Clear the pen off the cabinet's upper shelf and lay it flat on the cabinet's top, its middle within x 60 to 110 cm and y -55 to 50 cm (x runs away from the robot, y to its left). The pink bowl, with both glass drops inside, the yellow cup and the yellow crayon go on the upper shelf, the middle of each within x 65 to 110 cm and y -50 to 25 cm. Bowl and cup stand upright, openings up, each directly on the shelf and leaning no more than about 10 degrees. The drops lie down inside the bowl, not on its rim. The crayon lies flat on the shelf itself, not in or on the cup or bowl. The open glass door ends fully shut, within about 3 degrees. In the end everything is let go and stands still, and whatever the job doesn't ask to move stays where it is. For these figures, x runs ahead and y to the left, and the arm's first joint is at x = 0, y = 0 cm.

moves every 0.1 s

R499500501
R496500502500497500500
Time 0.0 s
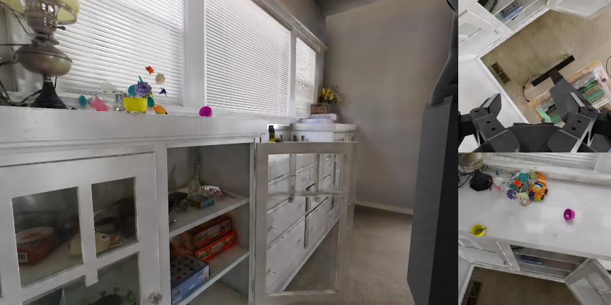C506 R531416377501600502595499532085

R492500505499493500500
R486500509499488500500
R480501512499483501500
R474502516499477501500
R467503519498472501500
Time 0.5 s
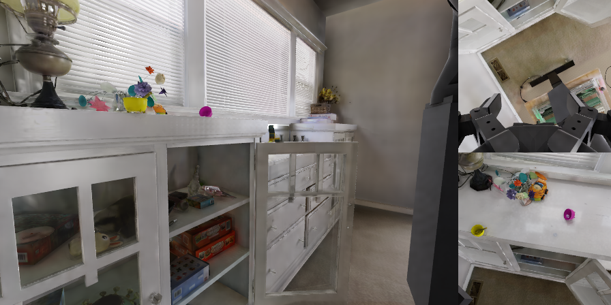C506 R527416381500600501590499544085

R461504522498468502500
R455506524498464502500
R450509526498460502500
R445512528498457502500
R441516529498454503500
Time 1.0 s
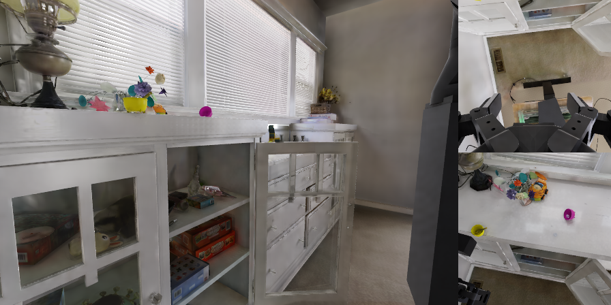C506 R514418388498600499567502574085

R437520529497452503500
R433524529497450504500
R431529528498448504500
R429533527498447505500
R428538525498447505500
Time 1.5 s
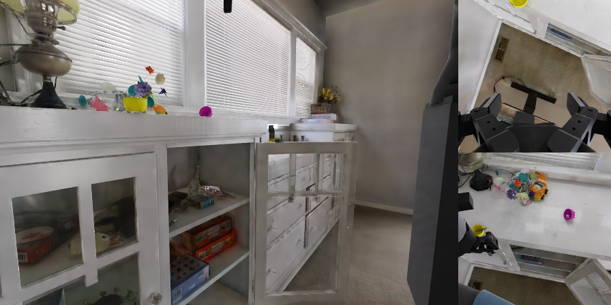C506 R494425397496600495520506598085

R427542522498447505500
R427545520499447505500
R428548517499448506500
R430550514499449506500
R433552512499451506500
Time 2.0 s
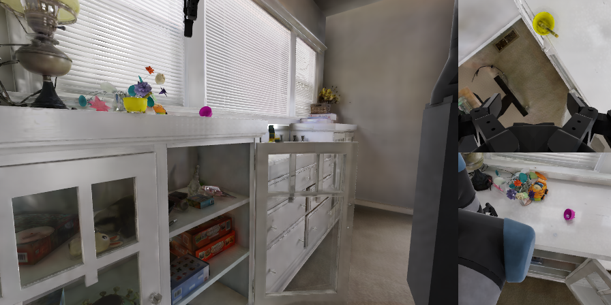C506 R472438404494599491466506594085

R437553509499453506500
R441553506499456506500
R446552504499459506500
R451550502499462506500
R456546500499466505500
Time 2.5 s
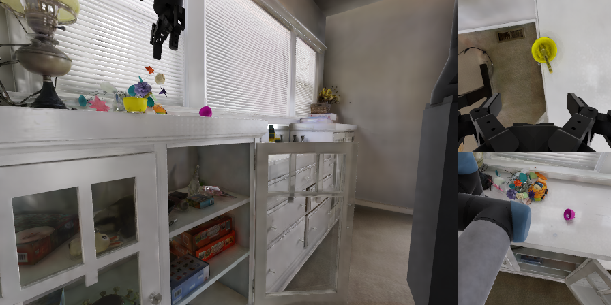C506 R455453406493599487428504570085

R462542499500470505500
R468536498500475504500
R475530497500480503500
R482522497500485502500
R488515497499491501500
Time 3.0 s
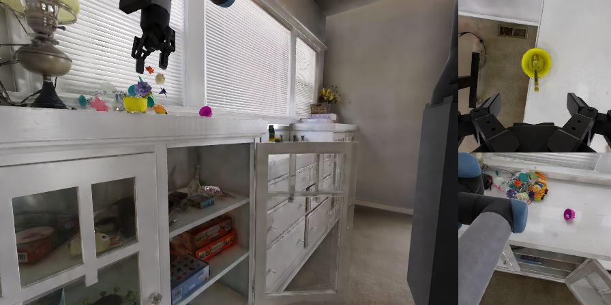C506 R446462407492599486414500551085

R493509498499494501500
R496506498499497500500
R498504498
R499503498
R500502498
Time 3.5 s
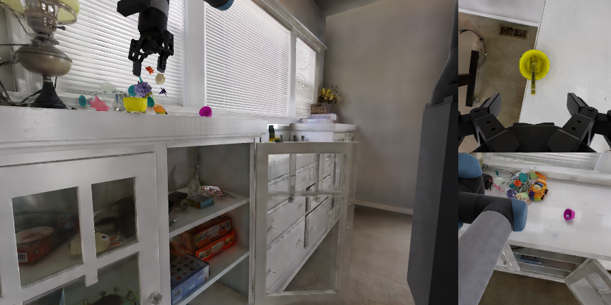C506 R445464406492599485412500547085

R500502498
R500501498
hold
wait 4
R498512498
R496536493500502500500
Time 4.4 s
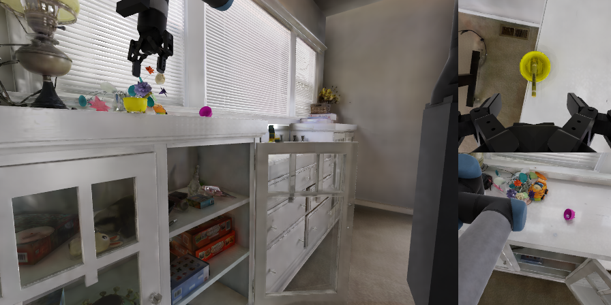C506 R445465406492598484411501546085

R495548490500503500500
R496543491500503500500
R498531493
R500518495
R501510497
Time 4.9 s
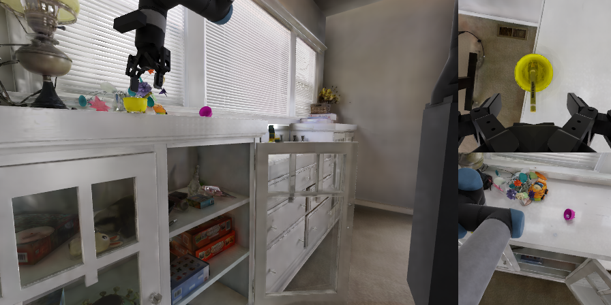C506 R443475404492598485413500548085

R501505498
hold
hold
R500497501
R500497501
R500497501
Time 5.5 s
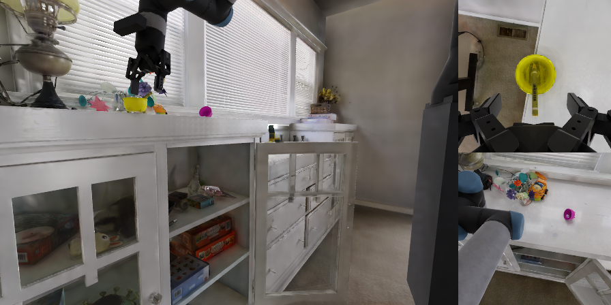C506 R444478403492598484413501549085

R500497501
R499497502
R499497502
R499497501
R499498501
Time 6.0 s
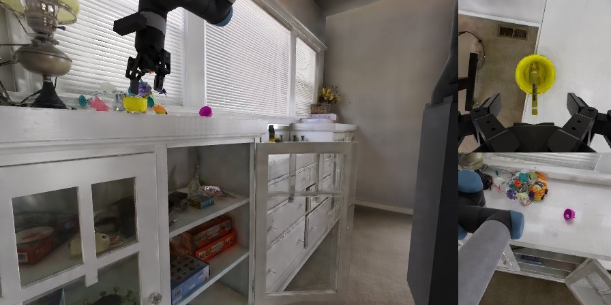C506 R444477403492598484413501549085

hold
hold
hold
hold
R500500500500500500460
R500500500500500500460
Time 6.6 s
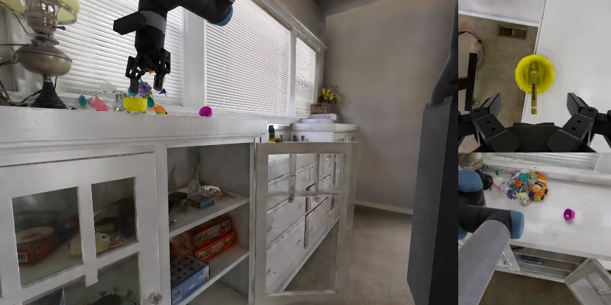C506 R443477403492598484413501549085

R500500500500500500460
hold
R500500500500500500460
R500500500500500500460
R500500500500500500460
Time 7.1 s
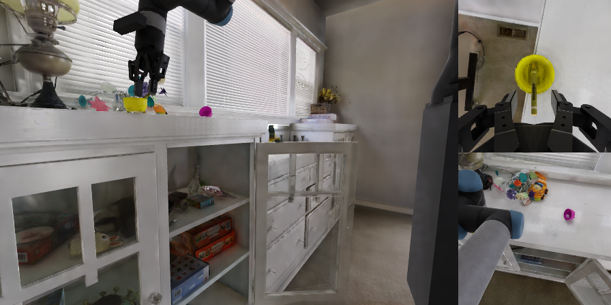C506 R443477403492598484413501549042

R500500500500500500460
R500500500500500500461
R500500500500500500474
R500500500500500500488
R500500500500500500493
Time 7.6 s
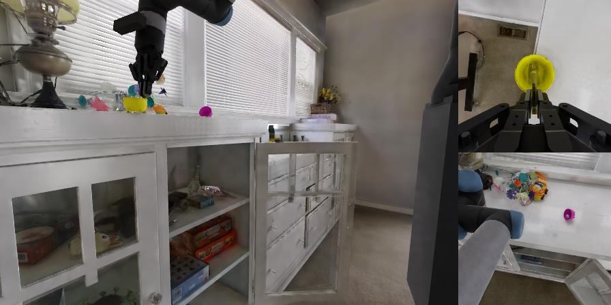C506 R443477403492598484413501549007

R500500500500500500493
R500500500500500500493
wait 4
R501487500
R502473500500501501493
R517458495497506504493
R531447490495511508493
R547443484492516511493
R559443479489520514493
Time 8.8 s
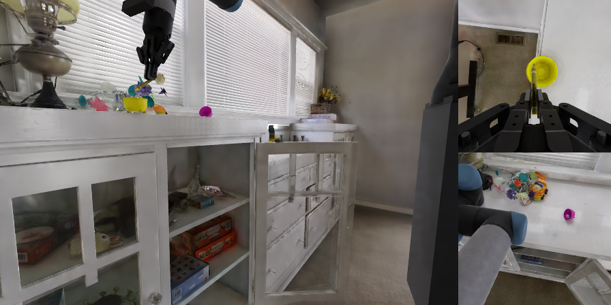C506 R449464401485597482417497555007

R566444476488522515493
R553459481490518512493
R555459480490518513493
R553462481490518512493
R555460480490519513493
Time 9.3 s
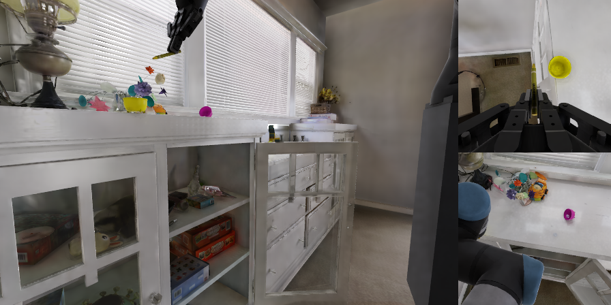C506 R466449396467592477430493571007

R549465482491517511493
R542470484492514510493
R529481489494510507493
R518489493496506504493
R510496495498503502493
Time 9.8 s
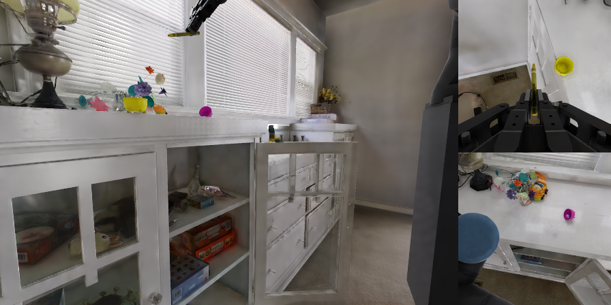C506 R477441392456586476441492580007

R506499497
R503501498
R502502498
R501502499
R501502499
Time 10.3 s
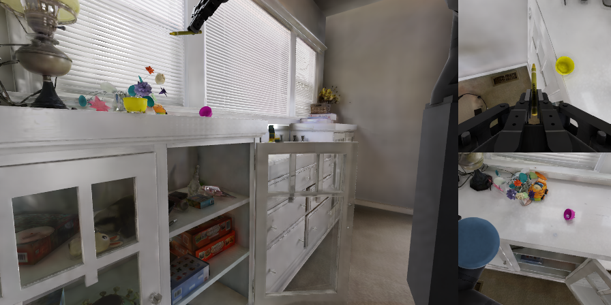C506 R479440391455586476442493581007

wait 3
R500503504500501500493
R500512515499503500493
R501526532499506501493
R505543552498509501493
R510562572498513502493
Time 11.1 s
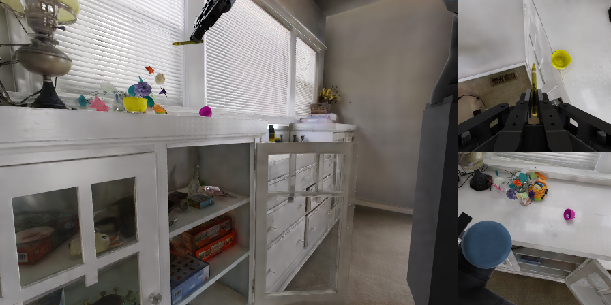C506 R479446398454585477445493584007

R519580589497517503493
R518567573498514503493
R528579580497517503493
R540591584497519503493
R534574567497516503493
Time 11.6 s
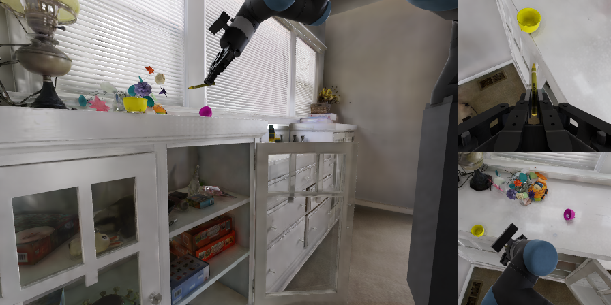C506 R486469422448583483460494592007

R547588572497519503493
R560599573497521504493
R551581557498517503493
R564592556497520504493
R574599550497522505493
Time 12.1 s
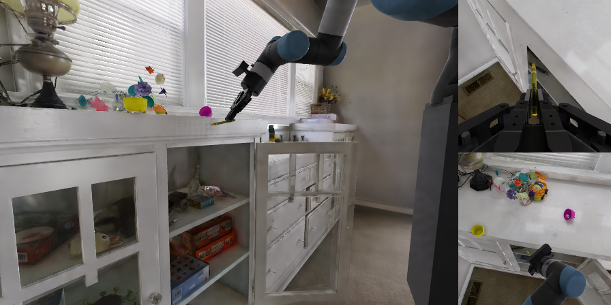C506 R500492441443581490477496597007

R561580538498518504493
R570587533498520505493
R575589525498521505493
R582593517498523505493
R584592508498524505493
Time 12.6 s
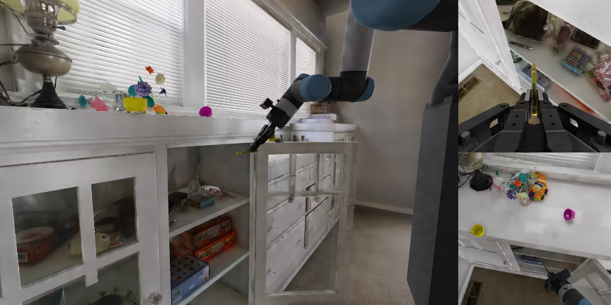C506 R524522452437578502501498600007

R580585499498524505493
R571574492499522505493
R559561488499519505493
R546547487500516504493
R532533489500511503493
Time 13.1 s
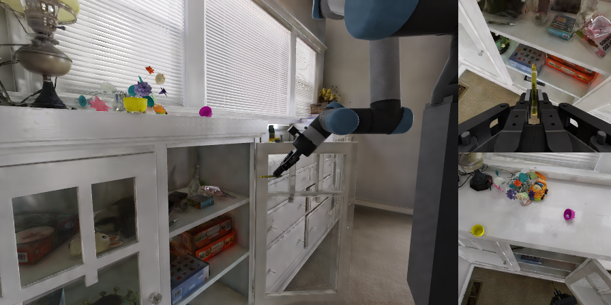C506 R544543451435575515523500597007

R520521492500507502493
R511512495500504501493
R505506497
R502503499
R501502499
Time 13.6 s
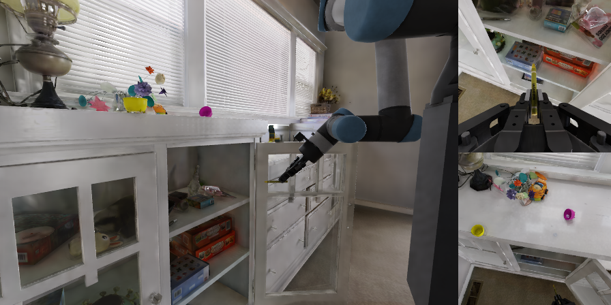C506 R548547449435574518527500596007

hold
hold
hold
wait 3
R498502503
R492509509500497500493
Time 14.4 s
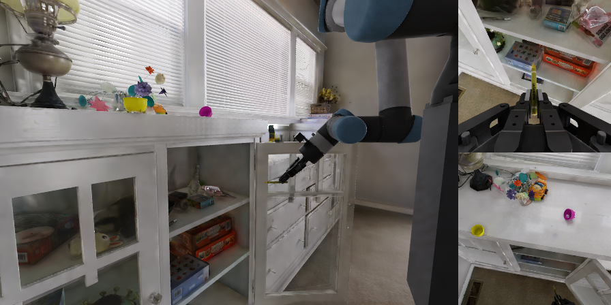C506 R548547449435574519527500596007

R483519518500494501493
R471530528500490501493
R456541538500486502493
R442549545500483502493
R427555550500480502493
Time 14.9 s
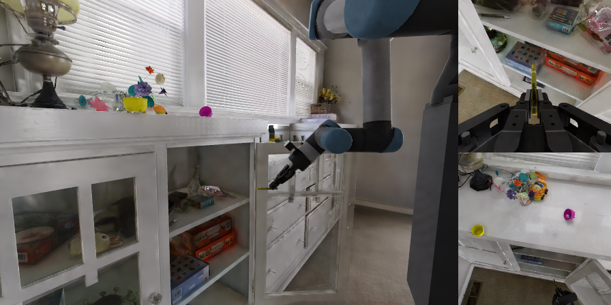C506 R539557458433573512517500598007

R413557551500478502493
R401556549500476503493
R391552543500476503493
R386546535500476503493
R385540526500477503493
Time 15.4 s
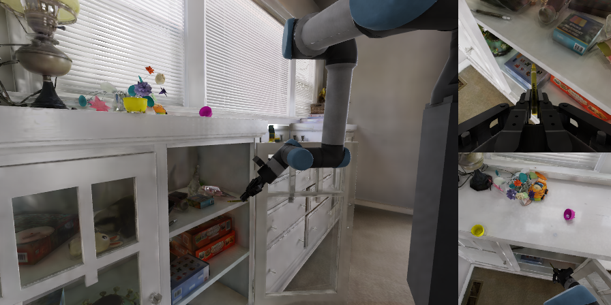C506 R510573473430571495494501600007

R390533517500478502493
R400526509500481502493
R415519503500484502493
R436512500500488501493
R457507498500492501493
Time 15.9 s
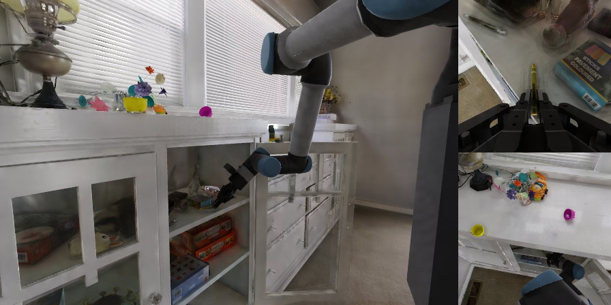C506 R483581476431570482476500597007

R474504498500495501493
R486502498
R492501499
R496500499
R497500499
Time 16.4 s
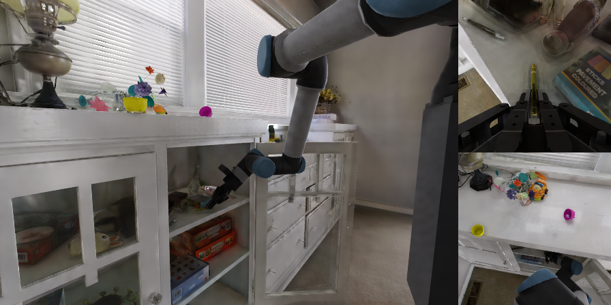C506 R478582476431569480473500596007

R498500499
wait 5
R500501500
R500502501
R500502501
R500503501
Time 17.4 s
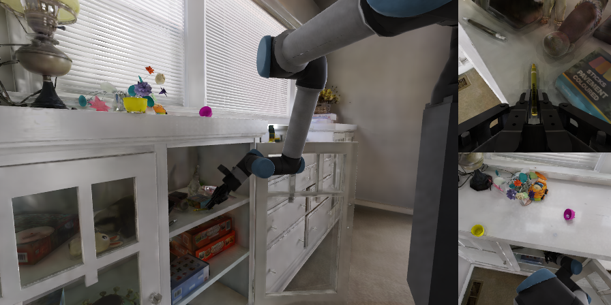C506 R478582475431569480472500596007

R500503500
R501504500
R501504500
R500504500
R500504501
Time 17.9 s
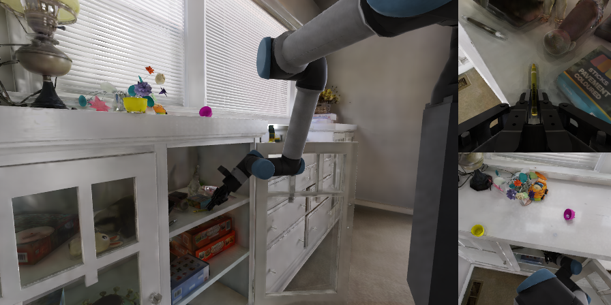C506 R478583475431569480472500596007

R500503501
R500503501
R500503501
R501504501
R500500500
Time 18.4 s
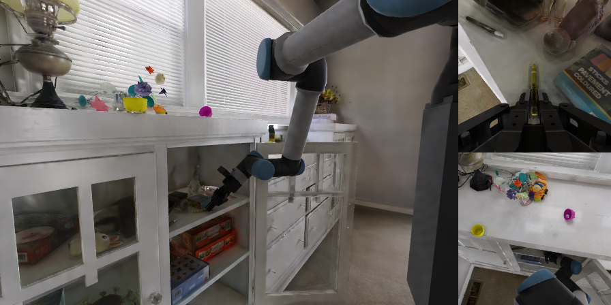C506 R478584476431569480472500596007

hold
R501499499
R501498500
R501498500
R501497501
R501497501
R501497502500500500515
R501497502500500500515
R501497502500500500515
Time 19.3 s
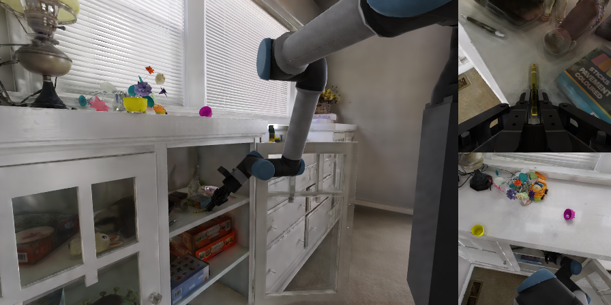C506 R478584475431569480472500596007

R501497502500500500515
R501491502500500500510
R500486502
R495480497499494503515
R491477492497488505515
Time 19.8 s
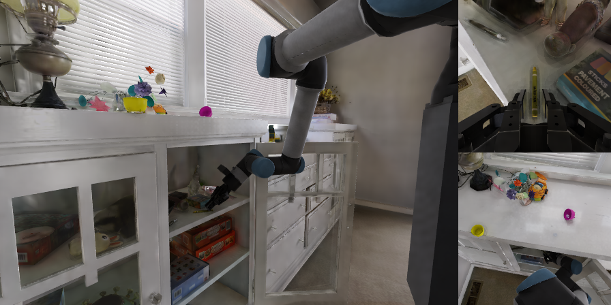C506 R477581475431569478471501596022

R486475486496482508515
R483473483495478510515
R482474482494478510506
R482474483495478510500
R484478486495482509500
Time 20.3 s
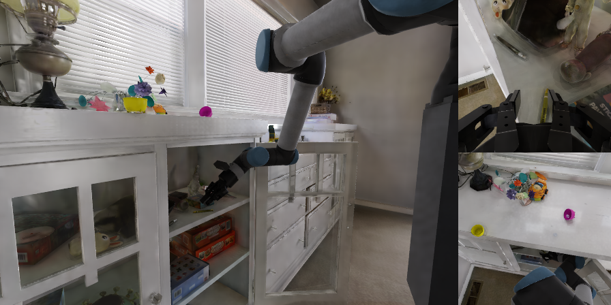C506 R473575470431561460451503587037

R486481488496485508500
R490486493498490505500
R493490496499493504500
R495493499500496502500
R497495500
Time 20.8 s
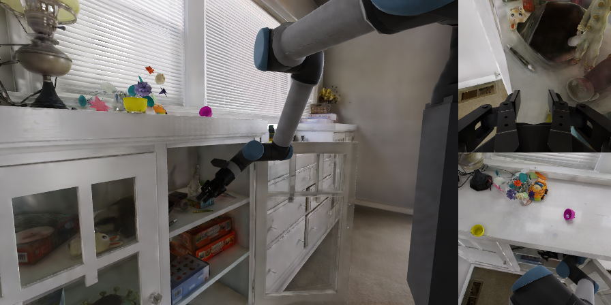C506 R471572467433556451442502582037

R497496501
R498497502
R498497502
R499498502
hold
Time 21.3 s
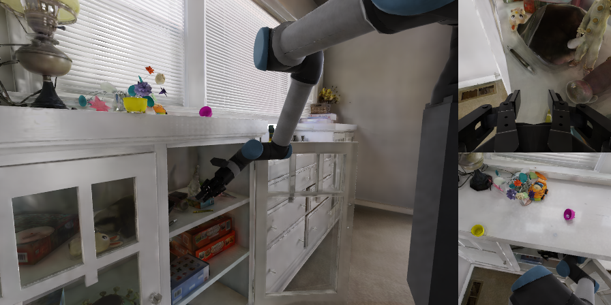C506 R470571467433556451441502581037

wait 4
R481508482499495501500
R448521448498485504500
R433528428497480505500
R441526435497482504500
R459520451498487503500
